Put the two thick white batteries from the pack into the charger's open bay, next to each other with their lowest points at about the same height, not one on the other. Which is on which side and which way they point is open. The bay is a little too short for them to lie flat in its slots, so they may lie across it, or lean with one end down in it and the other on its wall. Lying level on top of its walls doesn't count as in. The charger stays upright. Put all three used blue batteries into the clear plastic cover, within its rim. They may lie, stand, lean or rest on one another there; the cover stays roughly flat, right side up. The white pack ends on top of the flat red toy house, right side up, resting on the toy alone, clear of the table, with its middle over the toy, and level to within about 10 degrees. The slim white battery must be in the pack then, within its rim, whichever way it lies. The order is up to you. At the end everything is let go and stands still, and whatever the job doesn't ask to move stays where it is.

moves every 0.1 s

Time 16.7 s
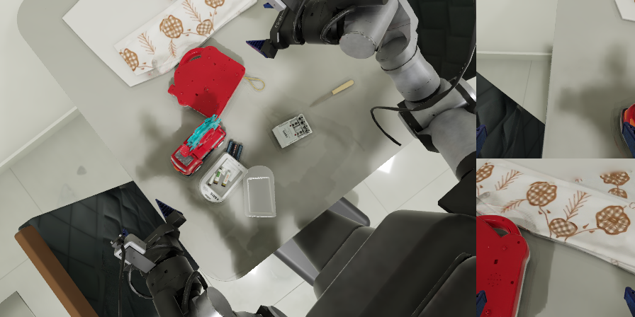C587 R512663344427559535543500590104e610641283 L441660222442555560573502569104e519659147

R499502493500500499460
R497504486499500498460
R493510467498499496473
R491514454497500494492
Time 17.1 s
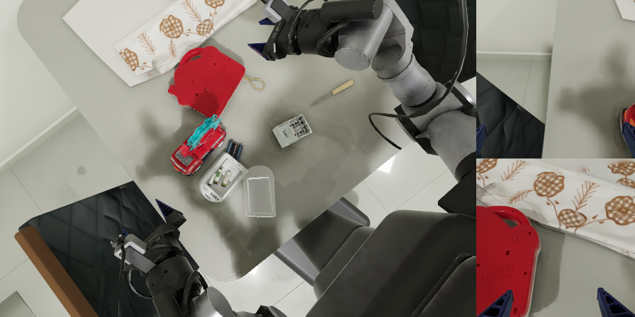C587 R511666335430563534544499590063e609643281 L441660222442555560573502569104e519659147

R488517441496499493500
R488517437496499493500
R487518434496499493500
R487518434496498492500
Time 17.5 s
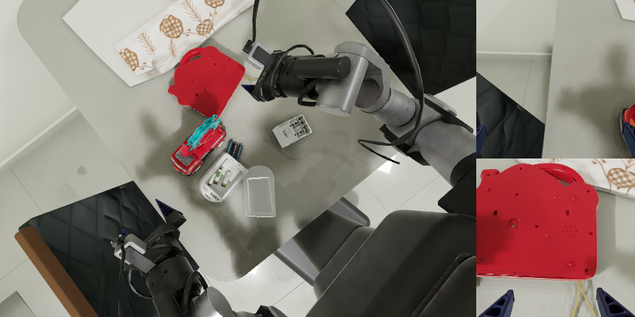C587 R507673314437571531545500589063e604647275 L441660222442555560573502569104e519659147

R486517434496498492500
R486516434497499493500
R486517434496499493500
R486517434496498493500
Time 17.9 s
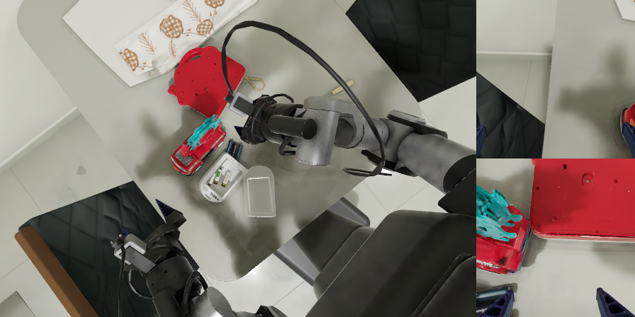C587 R502681287446580527544500590063e594652267 L441660222442555560573502569104e519659147

R487518435496499492500e471500490
R488519435496499492500e469497492
R488518438497498492500
R488518437496499492500
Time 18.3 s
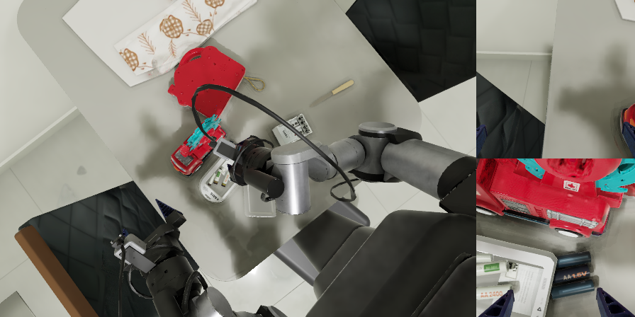C587 R497689258456588521544501590063e580652260 L441660222442555560573502569104e519659147

R490515447497499493500e470494486
R493513457498499494500e474491495
R495509474500499496500
R497506481499499497500
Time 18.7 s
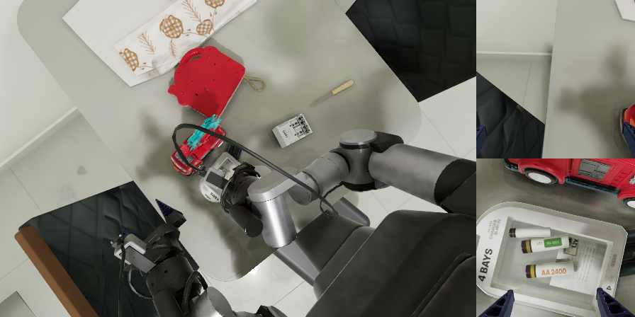C587 R494694242463591518544500590063e571650256 L441660222442555560573502569104e519659147

R499503492
R500500497e496496507
R500500500e497496509
hold
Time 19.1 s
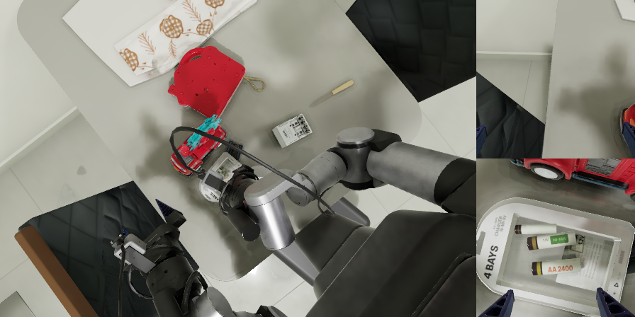C587 R494694241464591518544500590063e569649256 L441660222442555560573502569104e519659147

hold
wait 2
R500507500500499500500
R500514500500498500500
R501525502501496500500e505497516
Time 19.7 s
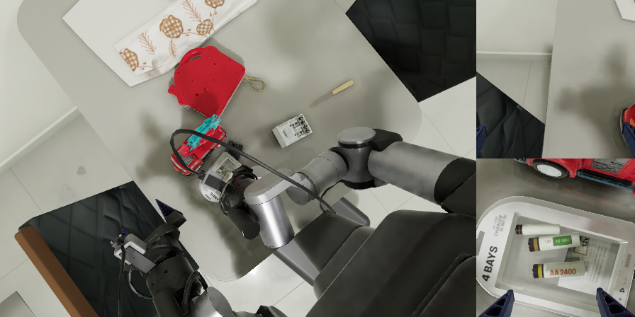C587 R493697241463591517542500591063e570649257 L441660222442555560573502569104e519659147

R500531503501495500500e505495520
R498527506501497499500
R495520504
R496513502
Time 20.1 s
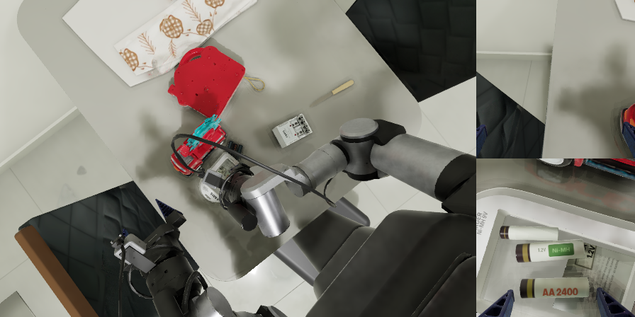C587 R492708242462591516538500592063e571648262 L441660222442555560573502569104e519659147

R497508501e494492511
R498503500e494492511
R501502502
R502502501
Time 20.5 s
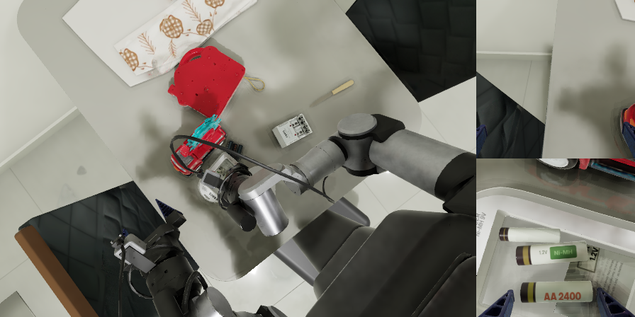C587 R491709242462591515538500592063e570646264 L441660222442555560573502569104e519659147

R502502501
R502502501
R502502501
R502502501
R502502501
R502502501
R502501501
R502501501
R502502501
R502502501
R502502501500500499480
R502501501500500499480
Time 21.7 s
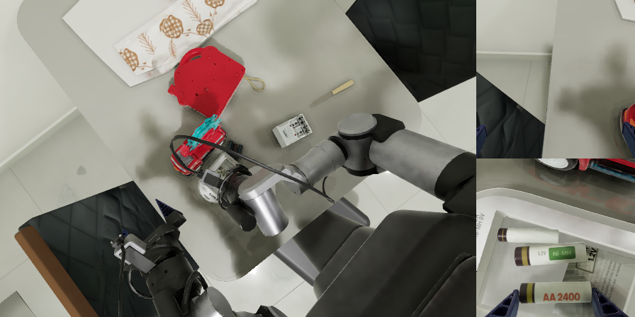C587 R491709242462591516538500592052e570646264 L441660222442555560573502569104e519659147

R502502501500500499488
R502502501500500499493
R502502501500500499493
R502502501500500499493
R502502501
R502502501500500500504
R502502501
R502502500500500499490
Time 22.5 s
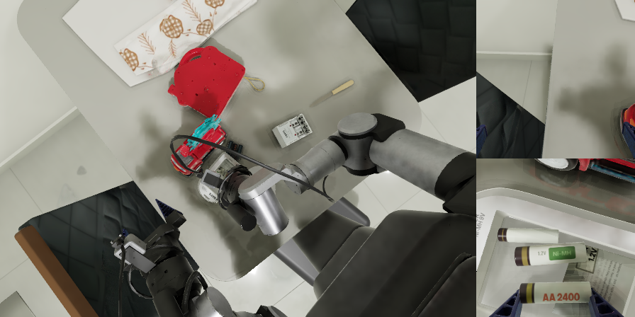C587 R491709242462591515538500593049e570646264 L441660222442555560573502569104e519659147

R502502500
R502502500500500499504
R502502500
R502502500500500499490
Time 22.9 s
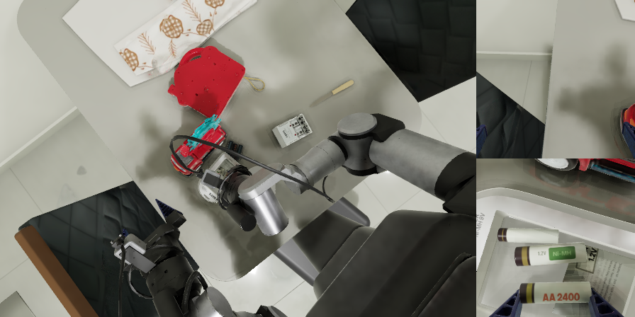C587 R491709242462591515538500593049e570646264 L441660222442555560573502569104e519659147

R502502500
R502502500500500499504
R502502500
R502502500500500499490
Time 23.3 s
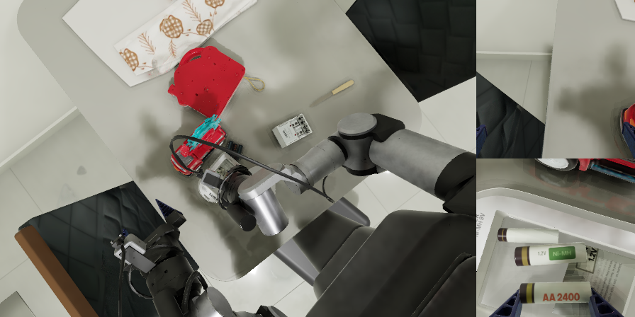C587 R491709242462591515538500593049e570646264 L441660222442555560573502569104e519659147

R502502500
R503495500500500499504
R503488500
R503471501500499500490
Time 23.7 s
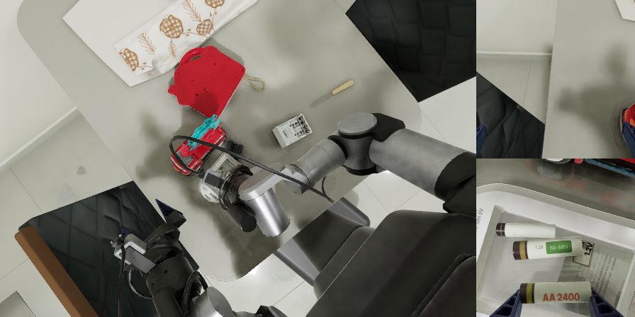C587 R493708242464592516538499593049e570646264 L441660222442555560573502569104e519659147

R503457502500498501490e491483521
R515462512500492500504e502480535
R527472522501486498500
R540483531501483496490
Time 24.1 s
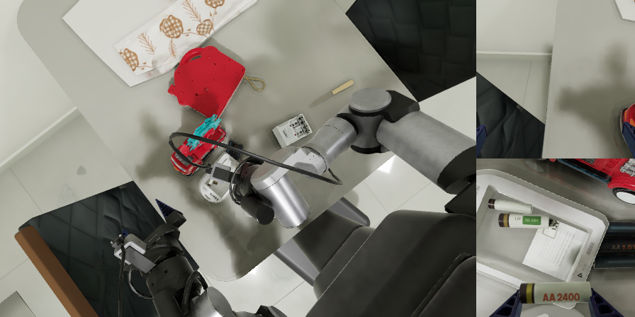C587 R503694249466593511524497597049e574638278 L441660222442555560573502569104e519659147

R546490534500480496490
R549494536500480496504e551471545
R549493536500480495500e551464541
R550493537501479495490
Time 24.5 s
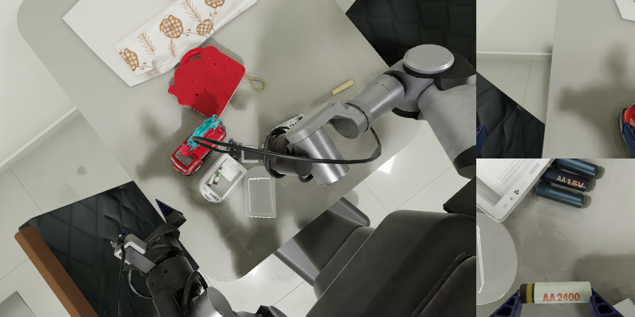C587 R524692264472596501493497600049e594627294 L441660222442555560573502569104e519659147

R548493536500479495490
R548494535500480495504
R546494536500481496500
R540496530500484496490
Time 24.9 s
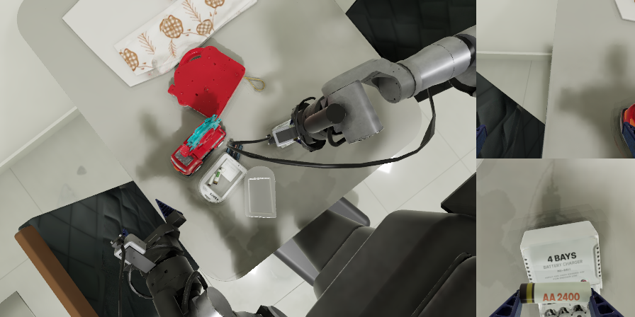C587 R544690278481598493463499593050e614611301 L441660222442555560573502569104e519659147

R532496525501488496490
R520497516501492498504
R512498511501496499500
R505499504500498500490
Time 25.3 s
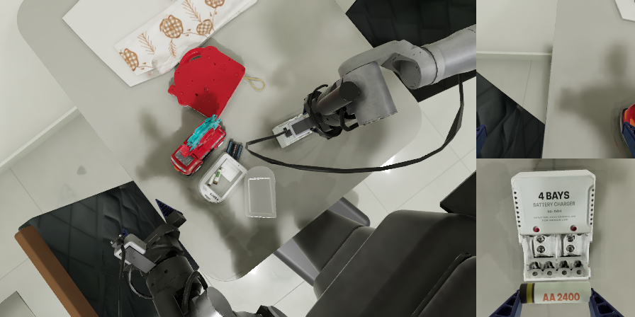C587 R552690285485599492453500588050e621604301 L441660222442555560573502569104e519659147

R500499502
R498499500500500501504
R498498500
R498498500500500500490
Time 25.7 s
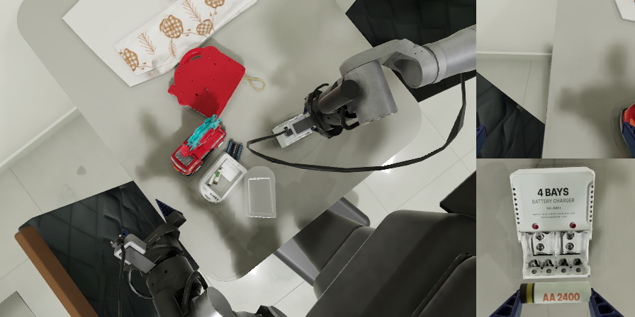C587 R553690285485599492453500588050e621603301 L441660222442555560573502569104e519659147

R498498500
R498499500500499501504
hold
R500500500500500500490
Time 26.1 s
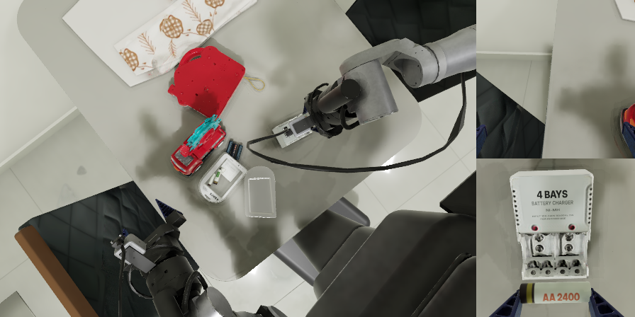C587 R552689285485598492453500588050e621603301 L441660222442555560573502569104e519659147

hold
R499500500500500500504
R500500500
R500500500500500500490
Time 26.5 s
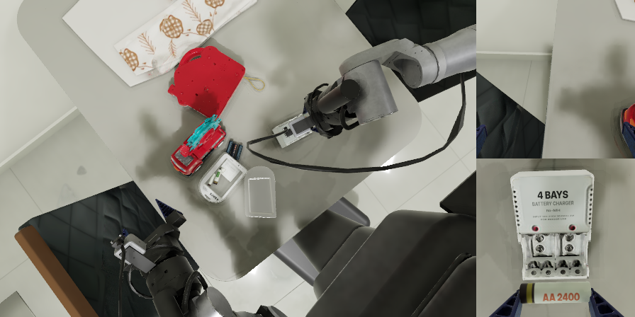C587 R552689285485598492453500588050e621604301 L441660222442555560573502569104e519659147

hold
R499506500500500500504
R498512499
R498521497499499500490
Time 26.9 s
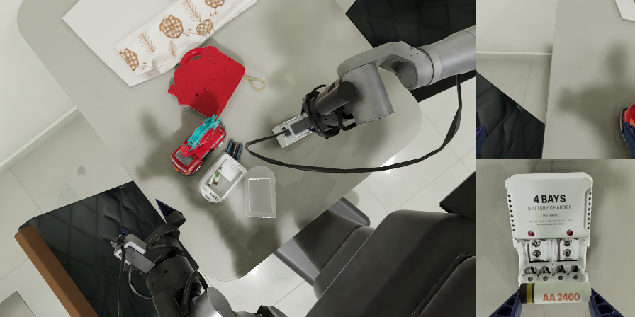C587 R551692285484598492452499588050e620606301 L441660222442555560573502569104e519659147

R497527497
R499525497500499499504
R500521497
R500514498499500499490
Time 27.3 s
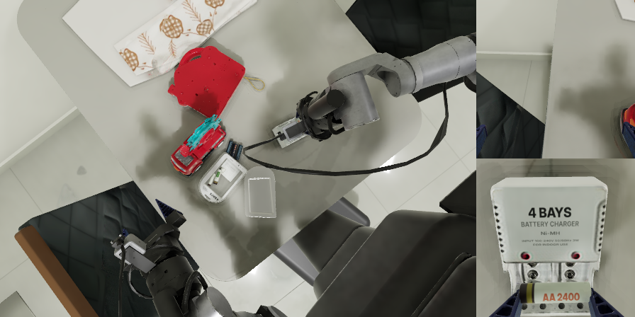C587 R550701284484598492451499587050e619612300 L441660222442555560573502569104e519659147

R501509498
R501504499500500500514
R501502499500500500512
R501501498500500499508
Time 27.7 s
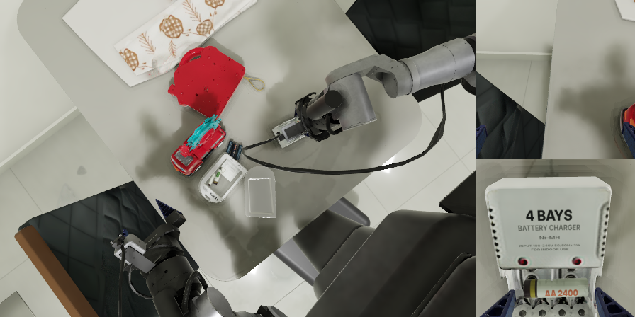C587 R550703284484598492451499587061e618613300 L441660222442555560573502569104e519659147

R501501499
hold
hold
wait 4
R501494500
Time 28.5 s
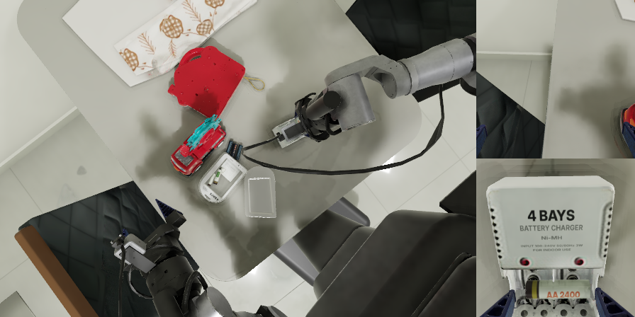C587 R550702284485599492451500587061e618613300 L441660222442555560573502569104e519659147

R501486500
R496472498500501501500
R492463496500502502500
R477474487500508504500
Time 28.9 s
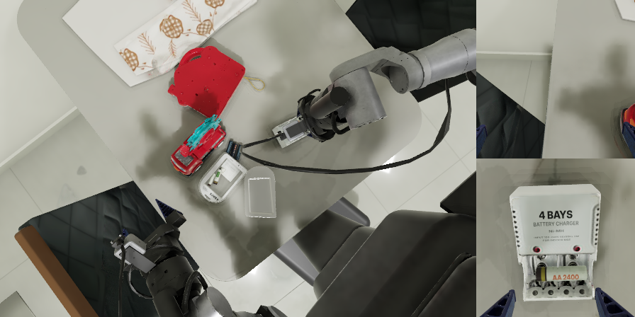C587 R548692282484598492456500590061e616610301 L441660222442555560573502569104e519659147

R465488478500514505500
R454498466500516506500
R448502462500519507500
R446504459499520507500
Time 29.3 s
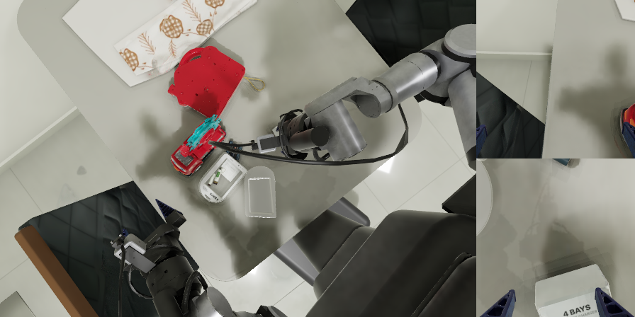C587 R529692269474596498482497598061e601622297 L441660222442555560573502569104e519659147

R447505462499520507500
R447506462499520507500
R448506462499520506500
R449506463499520506500
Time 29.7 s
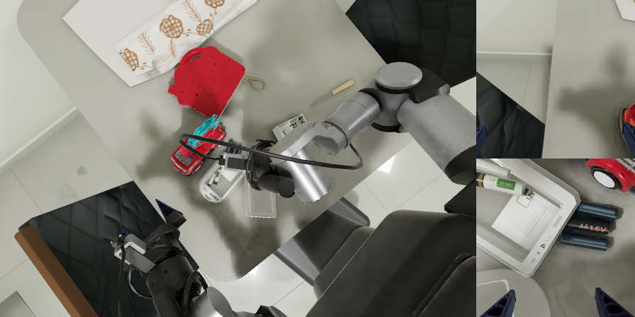C587 R506694253465593506513498599061e580635285 L441660222442555560573502569104e519659147

R450506464500520506500
R460512474500515504500
R468517483500509502500
R480517494500504501500e483495491
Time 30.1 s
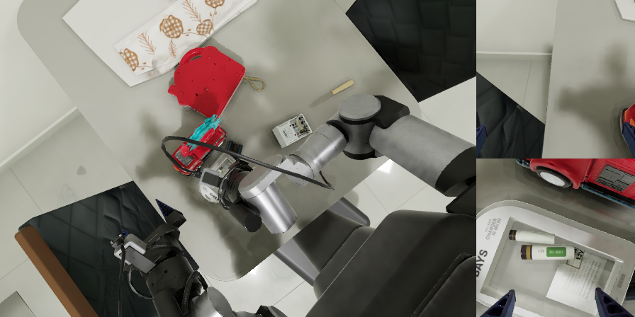C587 R491699243461591513531500595061e566639272 L441660222442555560573502569104e519659147

R488512498e489493500
R495506503
R499502500
hold
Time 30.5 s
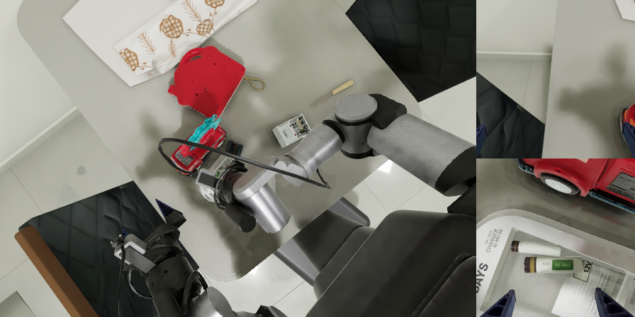C587 R489701243461591513532500595061e564637272 L441660222442555560573502569104e519659147

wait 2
R497504500
R494510501
R493514503500501499500
R493516503
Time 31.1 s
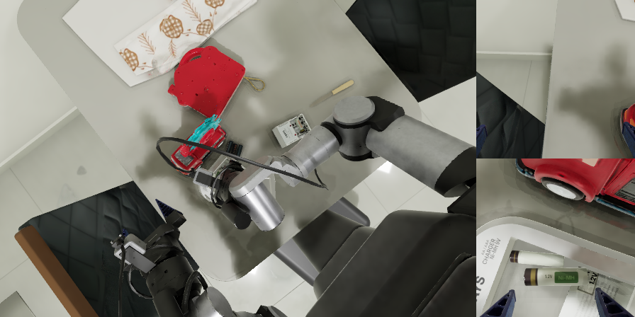C587 R487705243461591513532500595061e564638271 L441660222442555560573502569104e519659147

R495512502
R497507502
R499503501501501500482e497496503
R500501501501501500482e497495503
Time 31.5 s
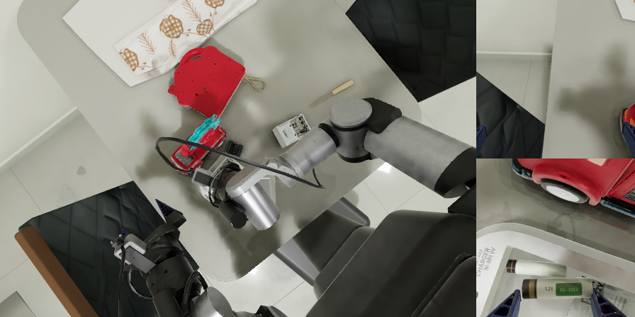C587 R485708243462591514533500594051e562637270 L441660222442555560573502569104e519659147

R500500502500500500490
R500500502500500500494
R500500502500500500494
R500500501500500500494
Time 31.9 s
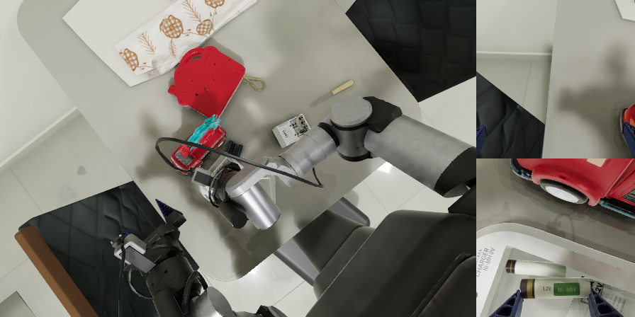C587 R485708244462591513533500594049e562637271 L441660222442555560573502569104e519659147

R500500501500500500504
hold
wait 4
R500493500
R500486500
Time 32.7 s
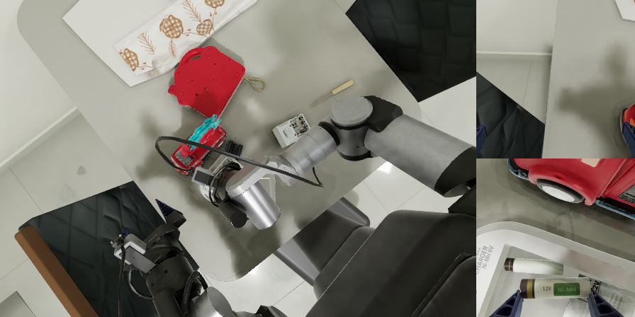C587 R486707244462592514533500594049e562636272 L441660222442555560573502569104e519659147

R503471501500499501500
R507461502500498500500
R520466511500492499500
R533477519500486497490
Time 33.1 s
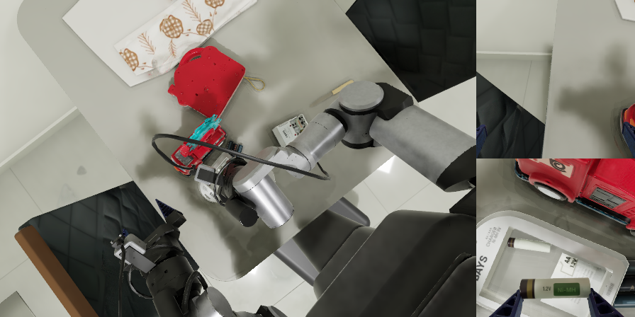C587 R492694248463592510525499597049e566632279 L441660222442555560573502569104e519659147

R546489528501483495490
R551493530501481495504e545480540
R554496533500481495500e551476538
R554496532500480494500
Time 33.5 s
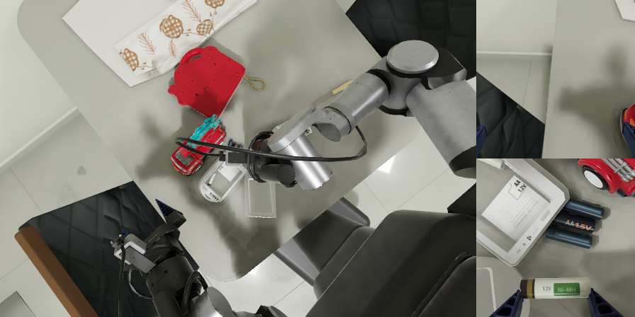C587 R513692261469595501496497600049e584623295 L441660222442555560573502569104e519659147

R554496532500481494500
R554496533501481495500
R553497532501481495500
R552497530500482494500
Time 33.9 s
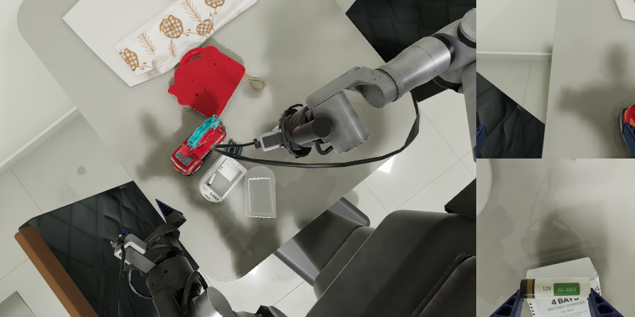C587 R536690275478597494467498594049e605610303 L441660222442555560573502569104e519659147

R543497526500485495500
R536498523501488496500
R524499514500492497490
R515499508500496498490
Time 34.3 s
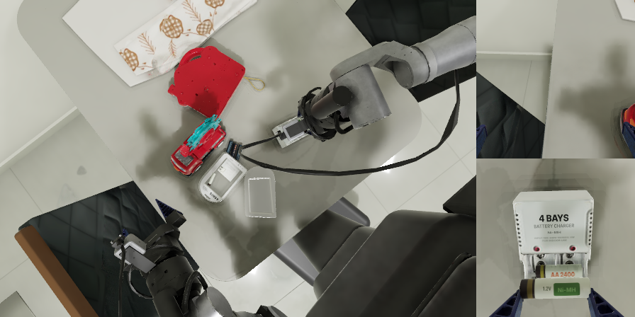C587 R549689283484598492452500588049e616601303 L441660222442555560573502569104e519659147

R506500504500498500504
R502500501e504503498
R501500498500500500490e502505499
hold
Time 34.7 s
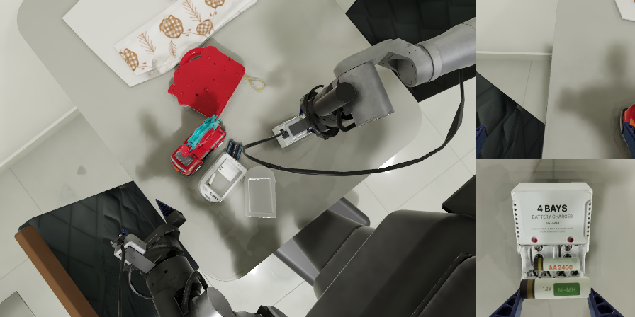C587 R550689284484598492451499587049e618601303 L441660222442555560573502569104e519659147

R500501499500500500504
hold
R500501499500500500490
hold
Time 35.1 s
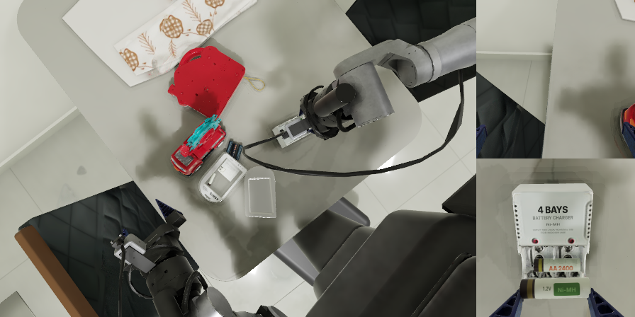C587 R550689284484598492451499587049e618601303 L441660222442555560573502569104e519659147

R501500500500500500504
hold
R500500500500500500490
hold
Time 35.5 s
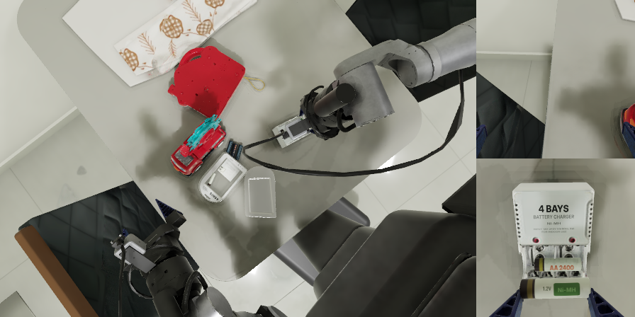C587 R550689284484598492451499587049e618601303 L441660222442555560573502569104e519659147

R500500500500500500504
R499505499
R498510499500500500490
R498519498
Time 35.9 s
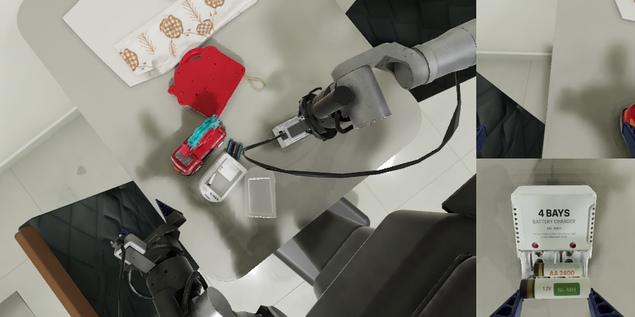C587 R549692283484598492451499587049e617603303 L441660222442555560573502569104e519659147

R498524498499501499504
R499522497
R498517499500500500490
R499512499
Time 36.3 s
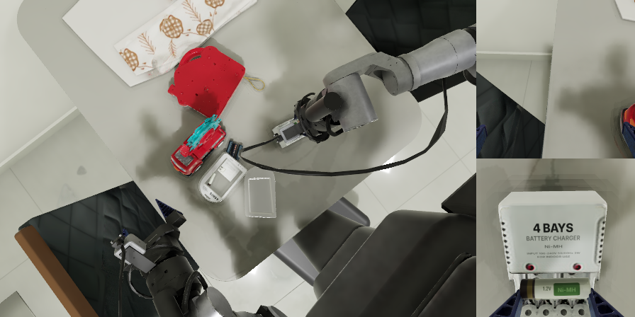C587 R548700282484598492451500587049e615608302 L441660222442555560573502569104e519659147

R501508499500500499504
R500504500500500499514
R500501501500500500511
R500500502500500500507
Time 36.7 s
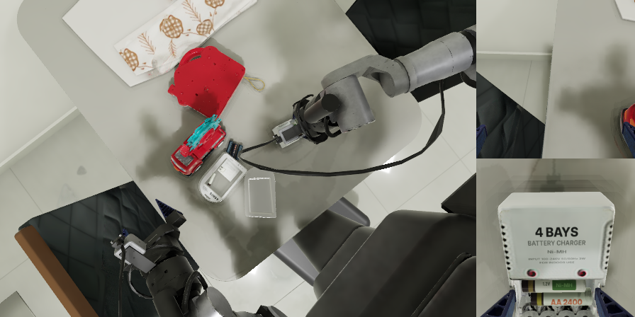C587 R548701282485598491451500587060e615609302 L441660222442555560573502569104e519659147

hold
hold
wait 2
R500494500
R500488500
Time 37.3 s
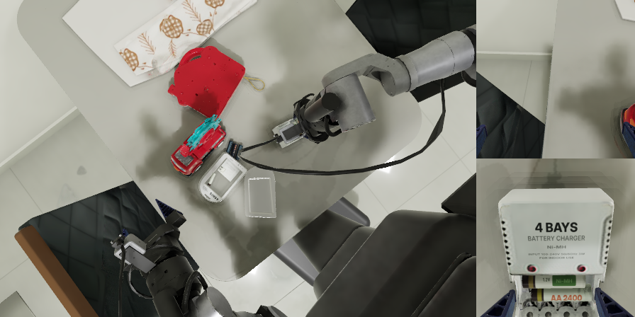C587 R548700282485599491451501587060e615608302 L441660222442555560573502569104e519659147

R496476498
R494468496500499502500
R481476486498496504470
R472489476497494505470
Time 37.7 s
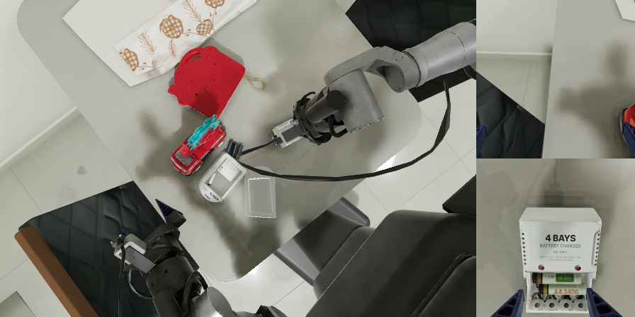C587 R543691278483598489448501586040e612606303 L441660222442555560573502569104e519659147

R462499465495492506483
R457504462495491506500
R454506459495490507500
R455505460495490507500
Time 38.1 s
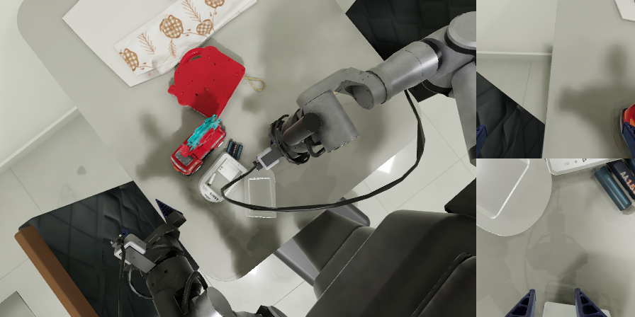C587 R526692262476595479437501578031e599616301 L441660222442555560573502569104e519659147

R455506459495491506500
R454506460495491507500e464527482
R456506461495491507500e466525480
R458506463494492506500
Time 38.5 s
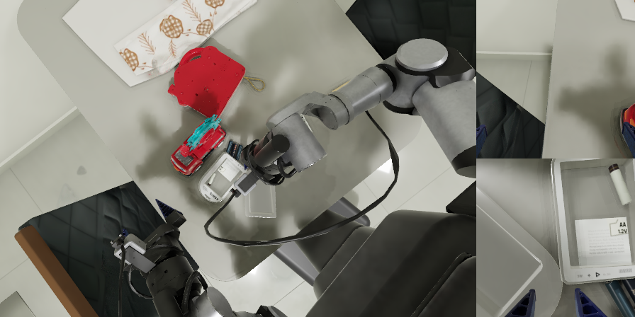C587 R510694247471591469428500569031e586625295 L441660222442555560573502569104e519659147

R466511471496494504500
R475516477498497502500
R485515486
R491511492
